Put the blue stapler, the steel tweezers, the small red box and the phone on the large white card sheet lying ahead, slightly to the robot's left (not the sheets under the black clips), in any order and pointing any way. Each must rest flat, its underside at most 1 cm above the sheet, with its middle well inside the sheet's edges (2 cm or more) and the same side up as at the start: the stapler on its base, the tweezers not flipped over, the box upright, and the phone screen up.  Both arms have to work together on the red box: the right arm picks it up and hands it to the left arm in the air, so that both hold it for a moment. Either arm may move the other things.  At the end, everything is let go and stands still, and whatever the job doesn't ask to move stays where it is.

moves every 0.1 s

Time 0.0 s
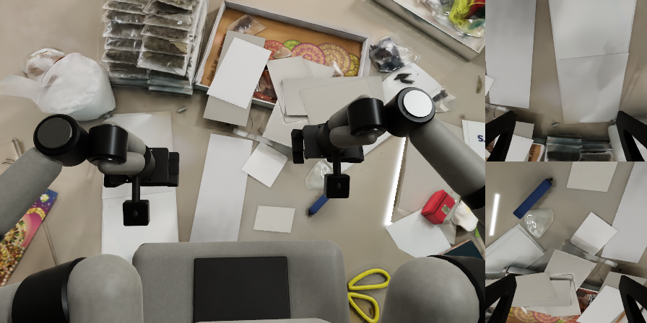C571 R550680314499600500400499498089e610621255 L462682302499600501400499497089e405625240

R501502500500501500500e500500499
R503508500499504502500e502500497
R510517500497509502500e503499494
R517528499496514503500e505499491
R524536499496518503500e506498488
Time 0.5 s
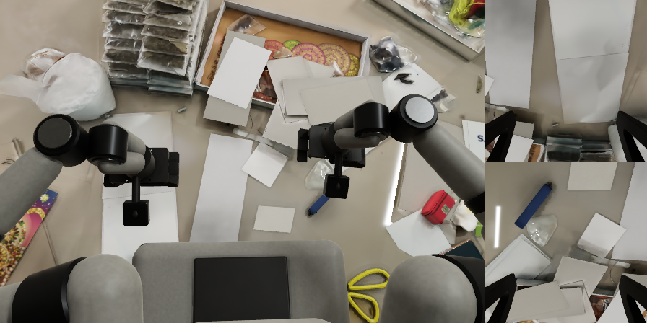C571 R554688315496600497401497513089e611621252 L462682302499600501400499497089e405625240

R531542498496520502500e506498487
R540547497498522501500e507497486
R548550496500523500500e507495484
R558552493502523498500e507494484
R566550491505522496500e507493484
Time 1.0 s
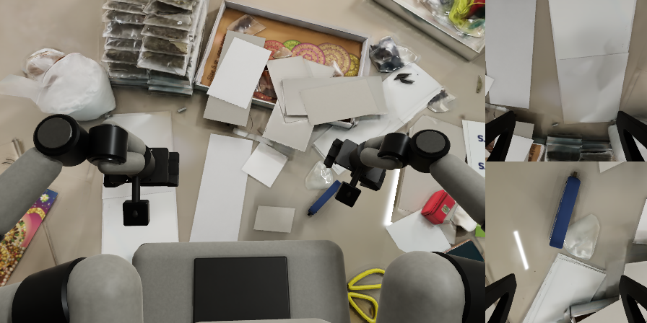C571 R578712314496600499414497550089e615619245 L462682302499600501400499497089e405625240

R573545488508519494500e506491485
R579540484509516492500e506491486
R581533481510512490500e505491488
R580524478511508489500e504490489
R575516476510504489500e503490490
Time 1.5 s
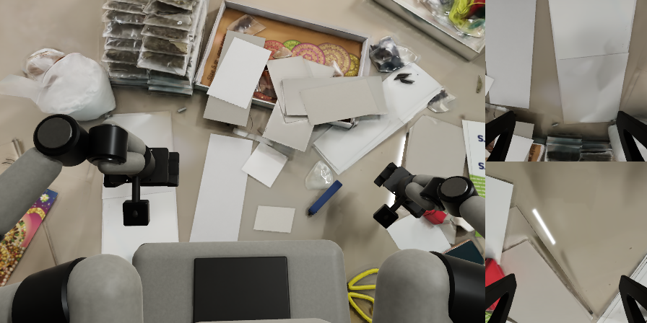C571 R618729306513598517427498569089e617615239 L462682302499600501400499497089e405625240

R569508477509501489500e503490492
R560502479509498490500e502491494
R549498481508497492500e501492495
R539496483506496494500e501493497
R527496488504496495500e501495498
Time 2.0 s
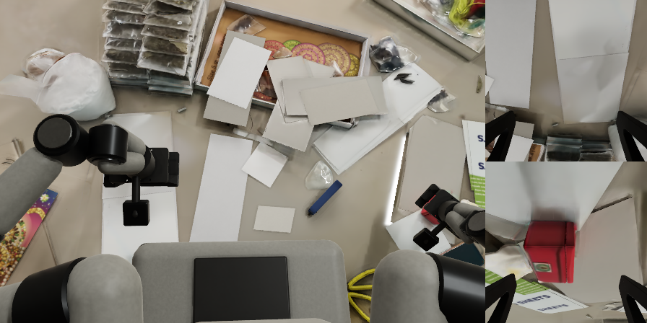C571 R645730297528591530426501567089e618611236 L462682302499600501400499497089e405625240

R515497494502497497500e500497499
R503498500e500499499
R499498502
R499498503
R497499502
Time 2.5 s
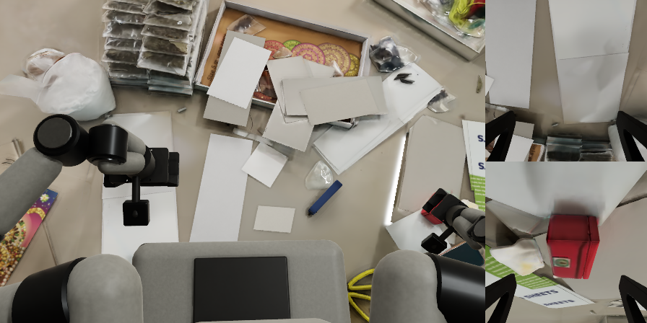C571 R648729295530591530425503566089e618610236 L462682302499600501400499497089e405625240

R496499503
R497499504
R498499503
hold
hold
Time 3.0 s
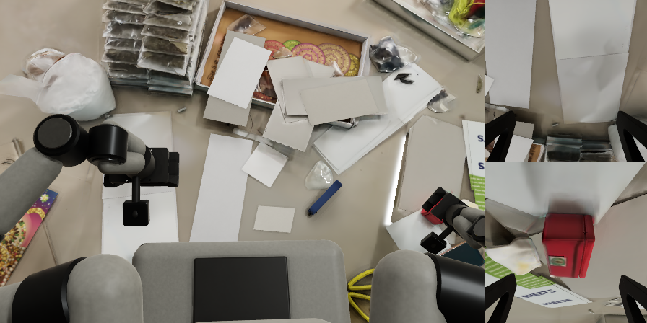C571 R647729296529591531424502565089e618611236 L462682302499600501400499497089e405625240

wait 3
R501507501501500500489
R501513502501500501489
R501520502500500501488
R499524501500500501494
R498526500
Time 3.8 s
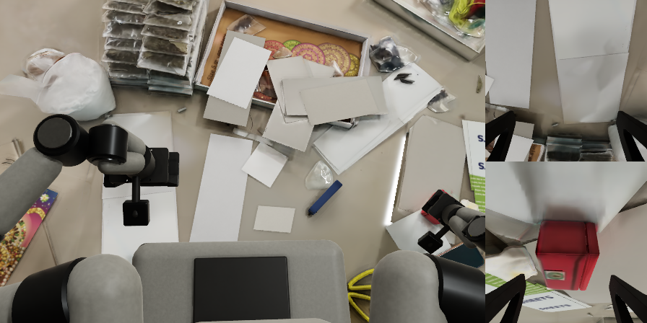C571 R649736297529590533424501565072e618618236 L462682302499600501400499497089e405625240

R497526498
R496520499
R497515499
R498510500
R499507499
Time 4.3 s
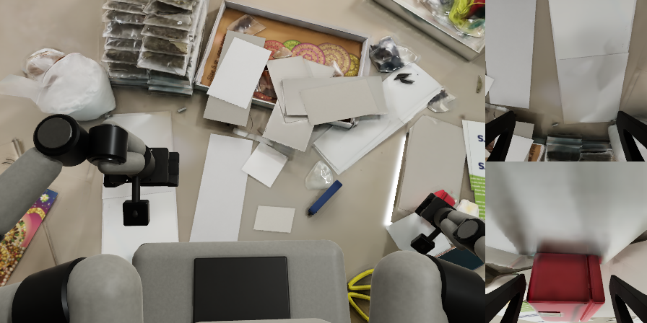C571 R648743297528590533424500565072e616626235 L462682302499600501400499497089e405625240

R499504500499500500460
R500503500499500500460
R500501500500500500460
R500501500500500500460
R500501500500500500460
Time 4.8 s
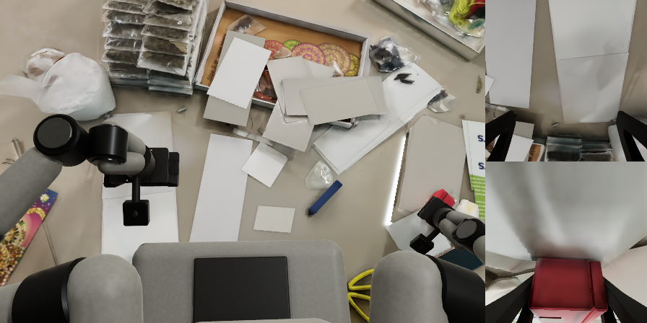C571 R648744297528590532423501564050e616626235 L462682302499600501400499497089e405625240

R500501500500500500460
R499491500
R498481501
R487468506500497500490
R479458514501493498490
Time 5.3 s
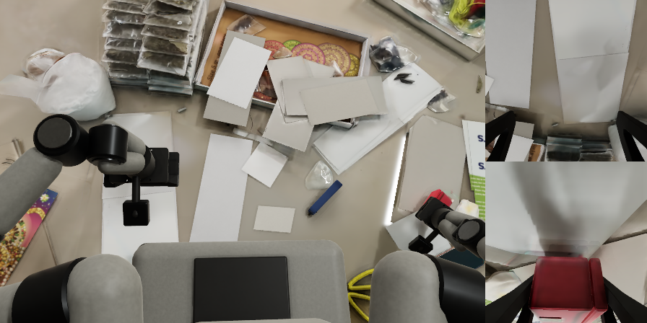C571 R641737297524591533421499561050e617619236 L462682302499600501400499497089e405625240

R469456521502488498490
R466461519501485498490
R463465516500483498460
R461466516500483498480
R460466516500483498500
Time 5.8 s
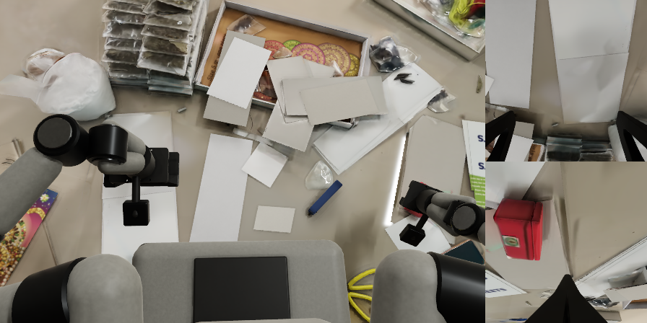C571 R620719306513591540407497536000e618604237 L462682302499600501400499497089e405625240

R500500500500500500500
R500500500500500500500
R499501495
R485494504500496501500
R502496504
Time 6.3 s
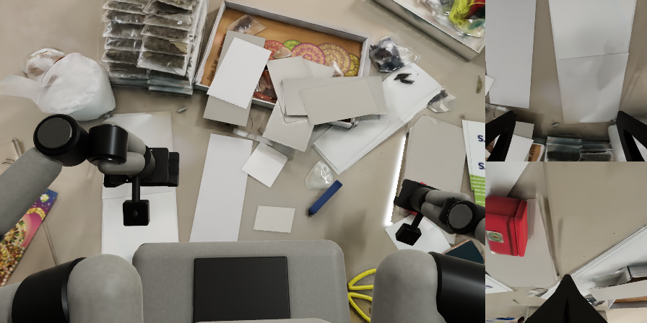C571 R617719306511591540406497533000e618602237 L462682302499600501400499497089e405625240

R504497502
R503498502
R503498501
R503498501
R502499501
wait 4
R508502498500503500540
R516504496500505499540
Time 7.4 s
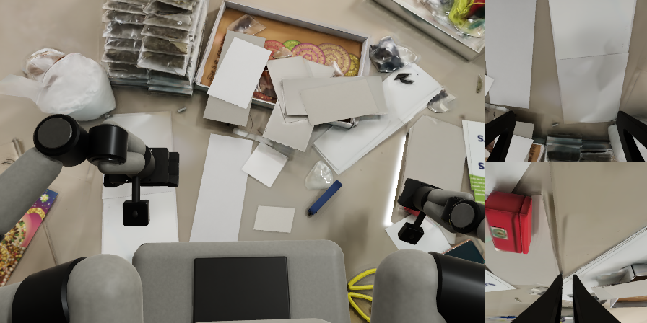C571 R620718306513591540406499535019e618602237 L462682302499600501400499497089e405625240

R522506494500506499540
R522507493500506500540
R523509492500506500540
R520509493501506500533
R510507496501504501517
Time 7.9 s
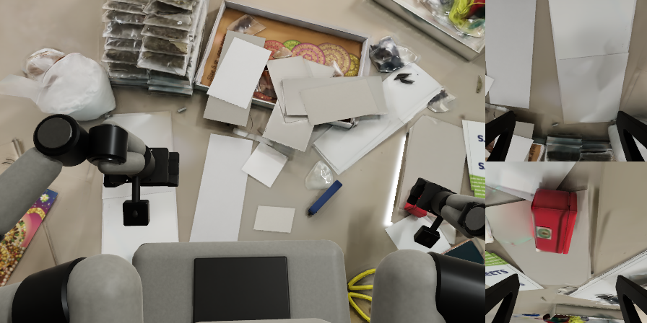C571 R633720303521590538410502543086e618603237 L462682302499600501400499497089e405625240

R506509496500503502506
R506510497500503502500
R508511495500504501500
R503510494500503502500
R499510497500502502500
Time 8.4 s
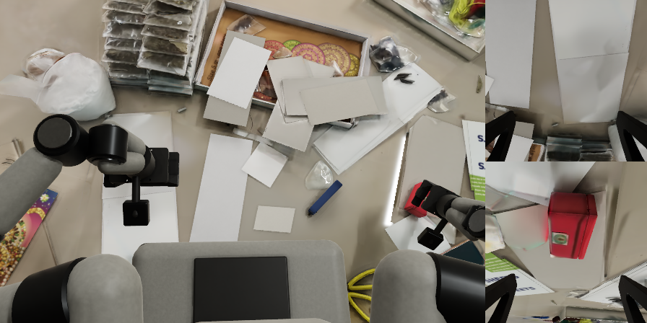C571 R638723302522590537412502547088e618606236 L462682302499600501400499497089e405625240

R499510499500502501500
R497510499500503501500
R498511496
R499511497500503500500
R500510497
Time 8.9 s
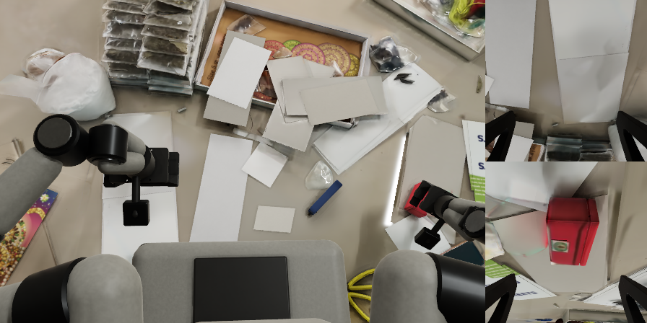C571 R637726302522590537413501550088e618609236 L462682302499600501400499497089e405625240

R498507498
R499505498
R500503499
R499503499
R498503499
R498503499
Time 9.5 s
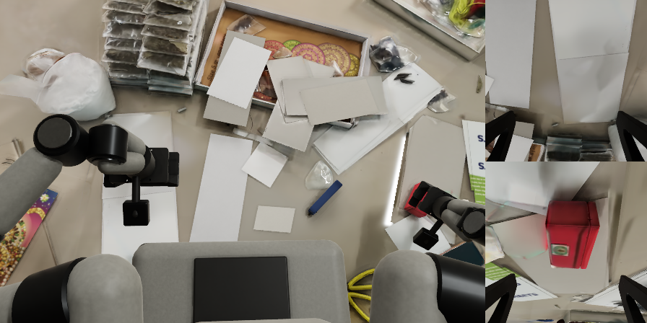C571 R638727302523590537414501550088e618609236 L462682302499600501400499497089e405625240

R499503499
R499502499
hold
hold
hold
R499507499499501501489
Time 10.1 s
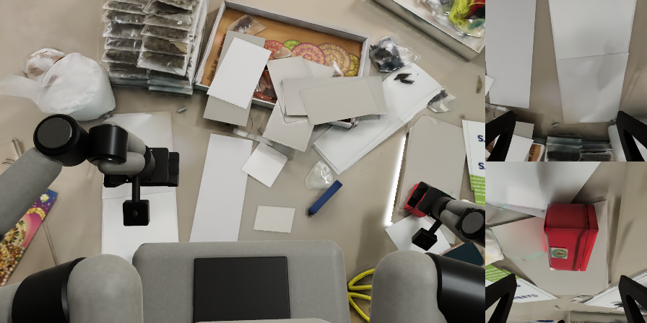C571 R637728302523590537414501551086e618611236 L462682302499600501400499497089e405625240

R498515499499501501489
R497522497499501501488
R494526495498501502494
R496527496
R497525499
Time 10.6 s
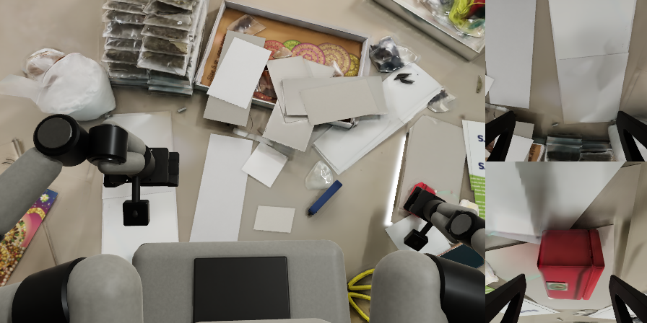C571 R637738302523590536415501553072e617620236 L462682302499600501400499497089e405625240

R497520498
R495516498
R496510499
R498506500
R498503500500499501460
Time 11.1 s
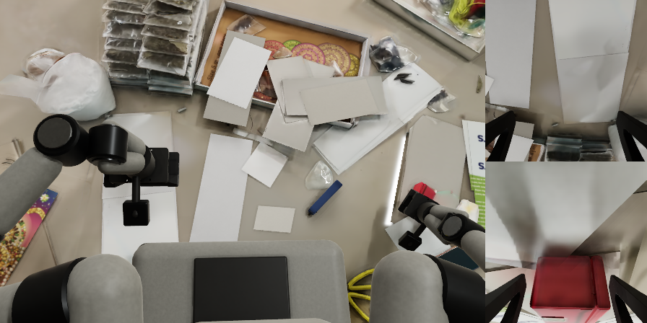C571 R637744301523591535415501553064e616627236 L462682302499600501400499497089e405625240

R499501499500499501460
R498501499500499500460
R498501499500499500460
R498501499500499501460
R499501499500500501460
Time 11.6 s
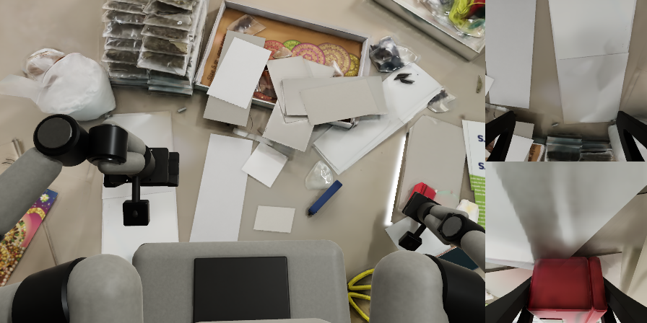C571 R637744301523590536415501553049e616626236 L462682302499600501400499497089e405625240

R496490500
R495480500
R484467505500494499490
R478458511501489498490
R468455516502486498490
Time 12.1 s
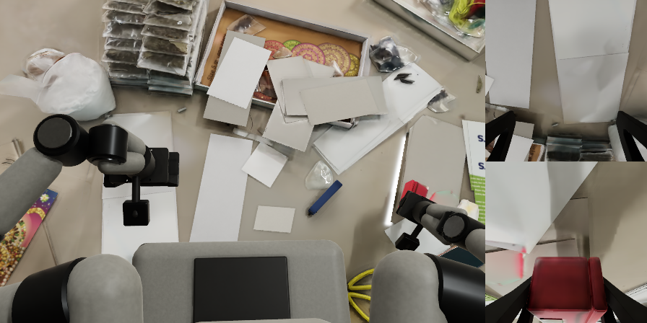C571 R626733301516592537410499543049e618615236 L462682302499600501400499497089e405625240

R465458515502484498490
R461461513501483498490
R460463513501484498490
R460463512501484498490
R460464511500484498490
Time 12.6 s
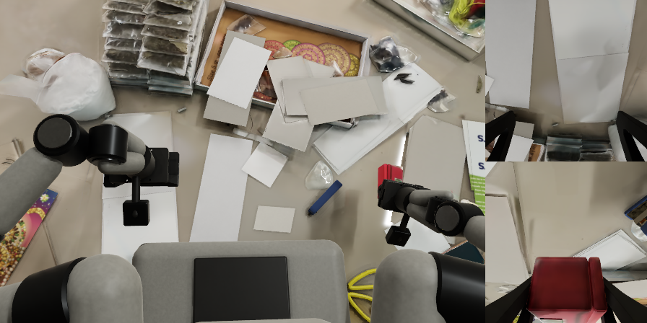C571 R603716306505591541401498515049e618601237 L462682302499600501400499497089e405625240

R467470510500484498490
R472474510501483498490
R476479508501483499490
R475481507501483500490
R474485505501483500490
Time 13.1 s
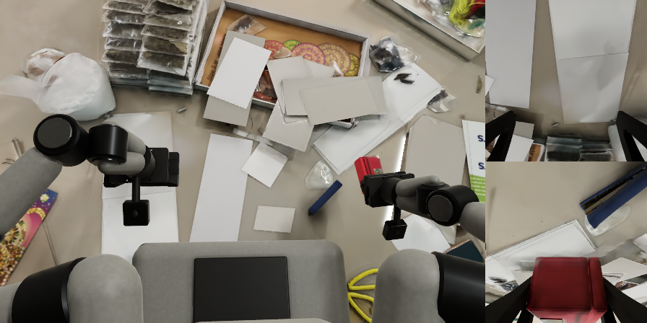C571 R589707308495591540401500486049e617597237 L462682302499600501400499497089e405625240

R473487504501483500490
R472488504501483500490
R470489505501483501490
R468491504501483501490
R468493502501483501490
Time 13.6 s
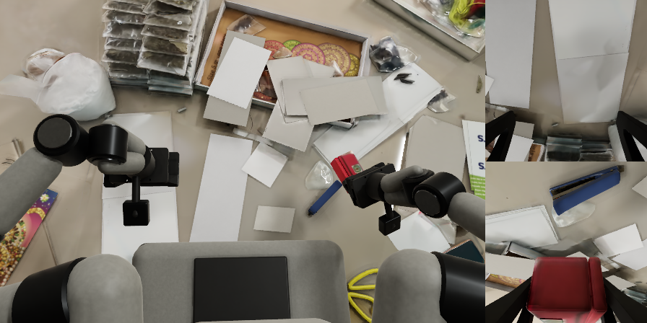C571 R575702309483591538410501457049e618600238 L462682302499600501400499497089e405625240

R467496500501483501490
R468498498500483501490
R467499497500483501490
R467499498500483501490
R467499498500483502490e495519508
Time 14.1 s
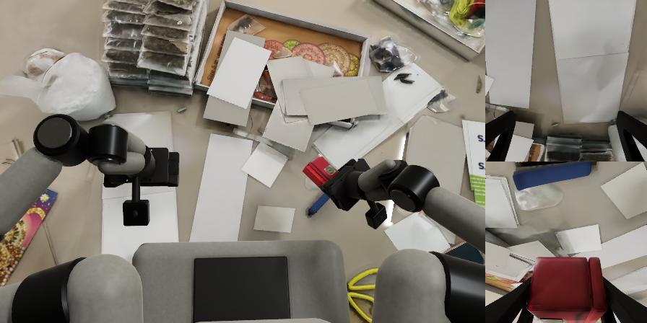C571 R560703306473591530427501432049e618610240 L462682302499600501400499497089e405625240

R467499498500483502490e494516511
R472493505501489501490
R483491512504490500490
R480498502502487500490e473444541
R479495507504481498490e469445545
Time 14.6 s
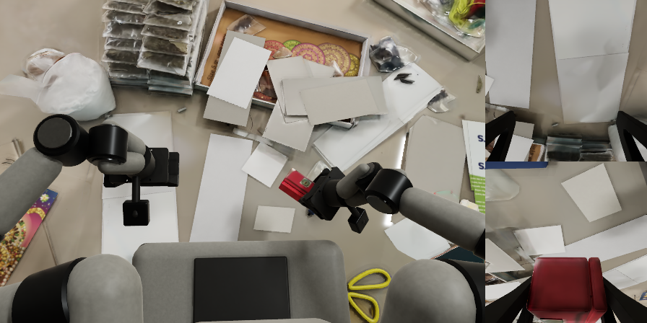C571 R548706301465592520440494420049e612609248 L462682302499600501400499497089e405625240

R473486516508476498490e466453546
R468487513506474498490e466463544
R467489512505477499490e468475537
R465489513505481501490
R466493505502482501490
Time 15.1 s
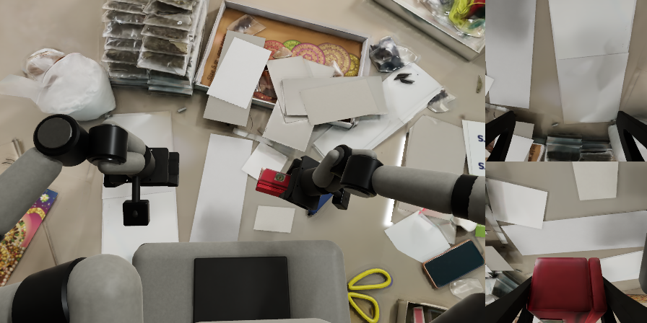C571 R534704303460591512472500404049e599597264 L462682302499600501400499497089e405625240

R469497500500482500490
R470497502501483500490
R479495505502489501490
R482495504502491501490
R486498501501491499490e478490513
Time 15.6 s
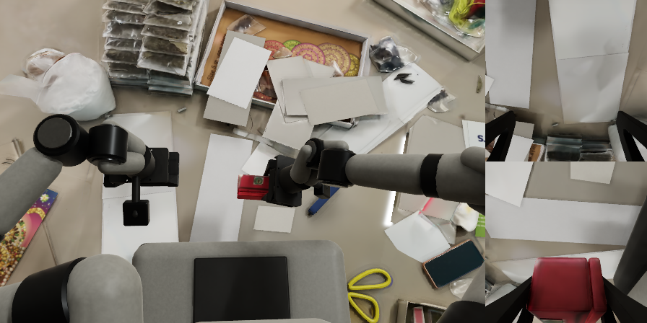C571 R524704302458591503493500400049e589595273 L462682302499600501400499497089e405625240

R484497502501491500490e476489514
R483494504501493501490
R488495505
R492497502
R492498502e483489506
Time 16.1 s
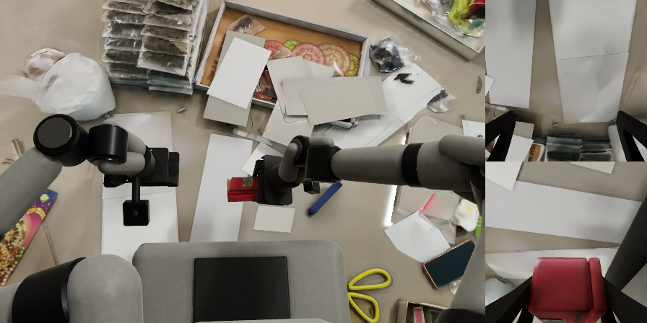C571 R518704302458591499501499400049e582593277 L462682302499600501400499497089e405625240

R492498503e480487507
R491496506
R489494508
R493497505
R496497505e489492503
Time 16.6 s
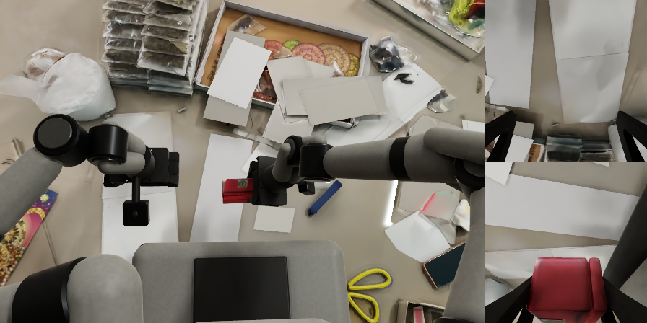C571 R515704301458591498501498400049e577590279 L462682302499600501400499497089e405625240

R498497505e490492502
R499497506
R498497506
R498497506
R499498504
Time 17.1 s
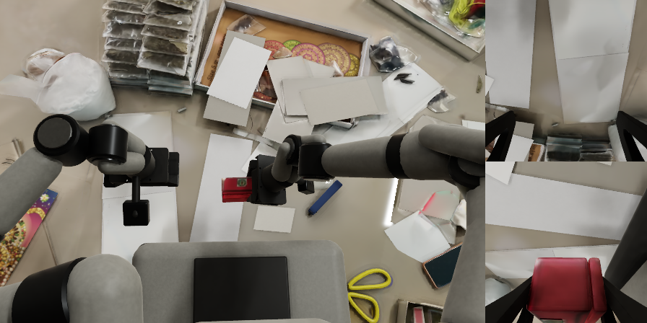C571 R515703302458591499501499400049e575589279 L462682302499600501400499497089e405625240

R500499502
hold
hold
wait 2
L505503500502508500500
L510505500504515500500
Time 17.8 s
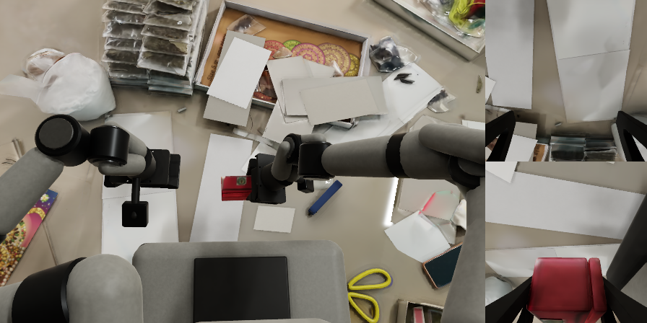C571 R515703303458591499501500400049e575588279 L463683302499600503400499505089e406626240

L515507501505518499500e505505509
L513506503505518499500e505501510
L513503504505518498500
L515504504505518497500
L517507501505518497500
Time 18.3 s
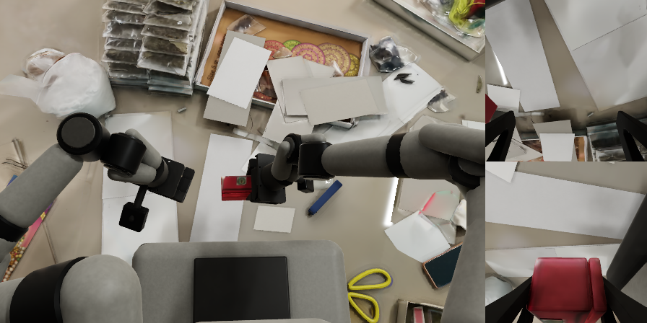C571 R515703303458591499501500400049e575588279 L469686303502599512407498536089e409631244

L516507500504518497500e507509507
L516507499503518496494e508510507
L514505501504519497494
L515505504505518496500
L516506502504518495500
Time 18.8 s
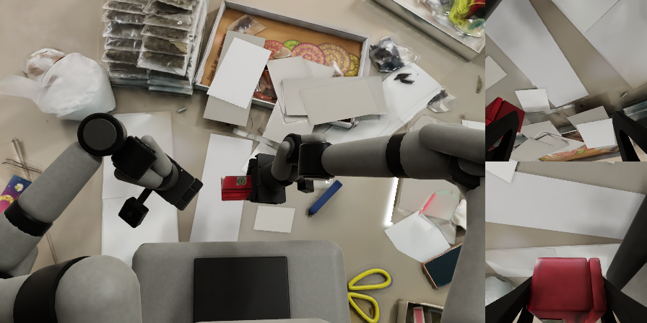C571 R515703303458591499501500400049e575588279 L475689304512598517423499564083e413637247

L516506499503518496500
L516505497503520496500
L515504499503520496500
L515504500503522495500e488424518
L510502502504522496500e498390530
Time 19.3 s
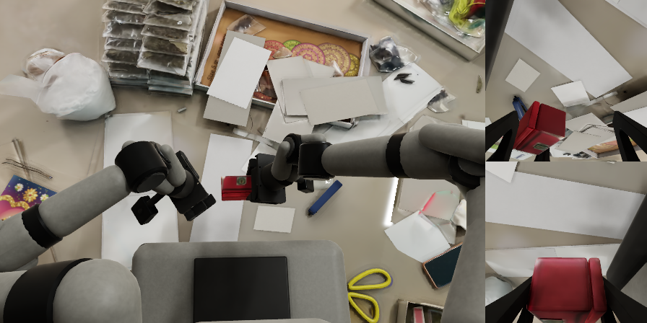C571 R515703303458591499501500400049e575588279 L486694300527596511447505584083e414626251

L500500511507520498500e515386533
L501499513508522497500e528403531
L504499512507524497500e535424529
L502496514507518499500e529449521
L504493516506514499500e522472515
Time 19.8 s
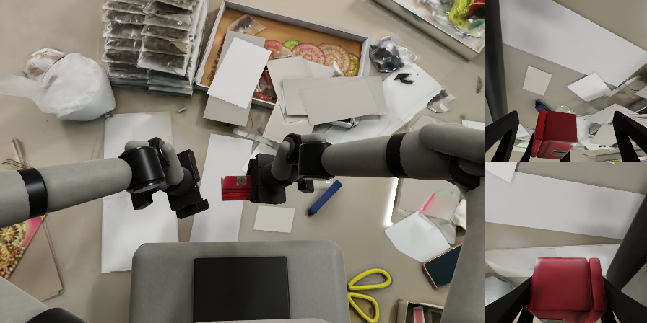C571 R515703303458591499501500400049e575588279 L488696302534593509472501596083e422594262

L512497508503513496500
L510504499500512497500
L506503499500507499500
L506500501501506499500
L506500501501507498500e515490508
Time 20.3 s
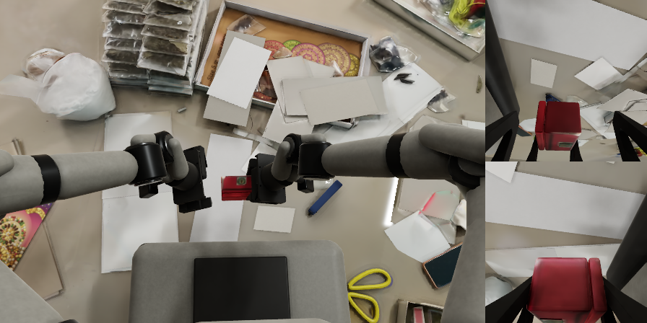C571 R515703303458591499501500400049e575588279 L491697303540592505487501599083e428591267

L505502499500508499500e516491509
L507501501500508499500
L509500502501508498500
L505502500500506498500
L501502498500503499500e510494505
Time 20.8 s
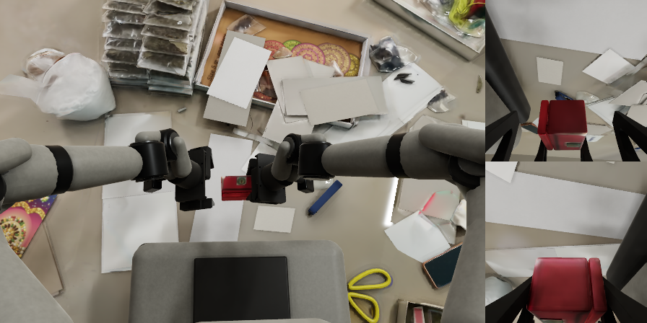C571 R515703303458591499501500400049e575588279 L494698302543590500497501600083e432589270

Le508494503
L501499502
L502498503
L502499502
L502499502
L502499502
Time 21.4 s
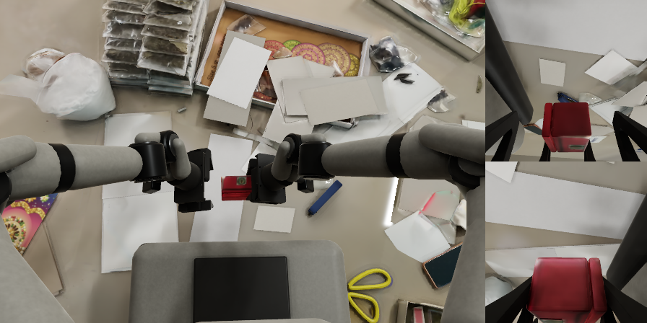C571 R515703303458591499501500400049e575588279 L494698302542591500498501600083e434588270

L501499501
hold
hold
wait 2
L505503500
L510505500
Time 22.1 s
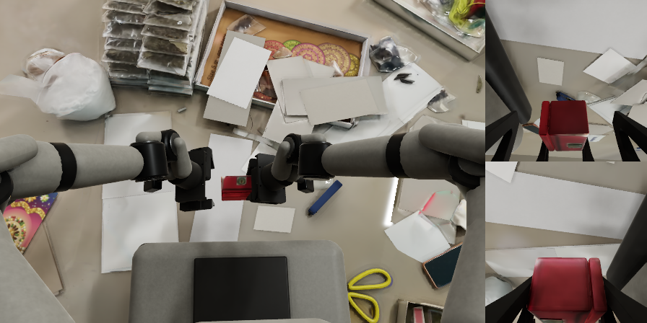C571 R515703303458591499501500400049e575588279 L495698303543590501498500600083e435588271

L514506500499500501495e517499510
L513507498498499501495e520497511
L512507497
L511505500
L506505499
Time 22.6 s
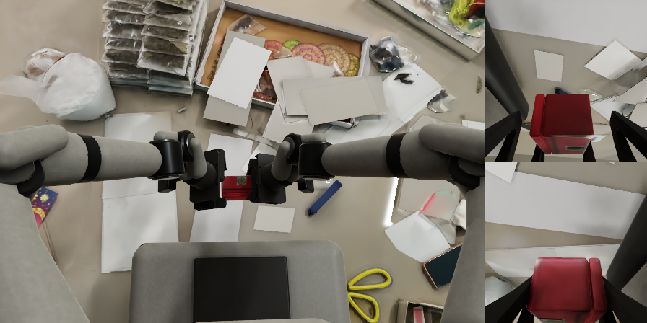C571 R515703303458591499501500400049e575588279 L501700303543590500498501600078e441588275

L505504499e514496505
L504505499e515495505
L504504498
L505502500
L503503500
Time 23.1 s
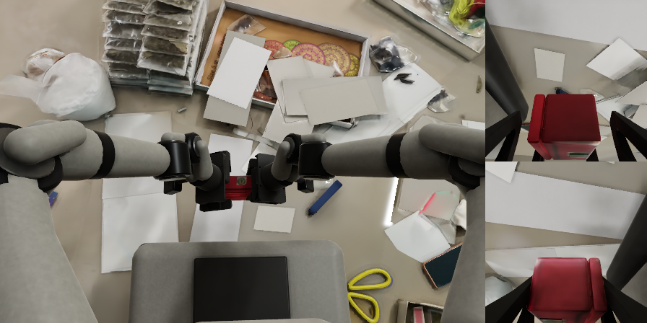C571 R515703303458591499501500400049e575588279 L504702302543590500497501600078e446588277

L501503499
L501502500
L502502500e506498502
L501502500500500501460e506498502
L499502497500501501460
